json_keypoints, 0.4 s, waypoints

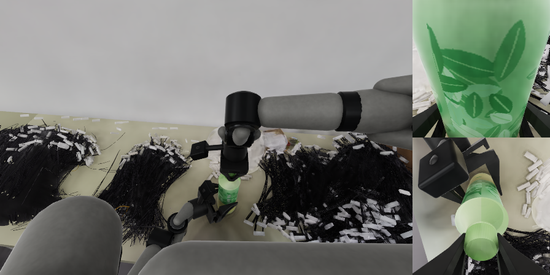R 387 -6 206, -1 -1 -100, 100 -8 -1, 30. L 390 -10 74, 43 -90 -10, -90 -43 -1, 64. Base. Camera 66 61 687, 69 1 -72, 1 -100 0
{"right": {"points": [389.0, -4.8, 325.7, 362.1, -3.7, 206.1, 412.4, -7.5, 205.4]}, "left": {"points": [338.7, 97.4, 86.8, 352.0, -28.4, 74.0, 427.7, 7.4, 74.7]}, "base": [0.0, 0.0, 0.000]}

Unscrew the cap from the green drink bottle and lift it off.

{"right": {"points": [389.8, -4.2, 327.2, 378.5, -6.0, 207.4, 398.4, -4.4, 207.1]}, "left": {"points": [338.5, 97.6, 88.5, 370.4, -19.3, 75.9, 408.5, -1.4, 76.2]}}
